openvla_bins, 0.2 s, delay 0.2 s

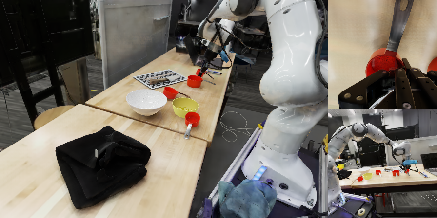R 234 -224 1217, -34 76 55, -18 52 -83, 5. Camera 469, 8 -85 -53

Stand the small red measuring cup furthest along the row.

129 128 128 128 128 128 9
